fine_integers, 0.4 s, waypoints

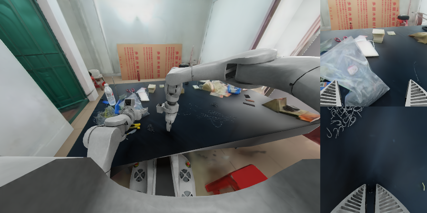R 227 -44 16, 1 0 -100, 92 -39 1, 14. L 299 182 151, 91 -2 -42, -2 -100 0, 119. Base. Camera -234 26 559, 81 0 -59, 0 -100 1
22709,-4430,1585,26131,17327,79,1401,29921,18217,15055,26391,-248,16814,11913,0,0,0

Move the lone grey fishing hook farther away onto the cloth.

22621,-4434,1173,26175,17307,60,1388,29906,18217,15087,26387,-250,16802,11913,-23,-20,0
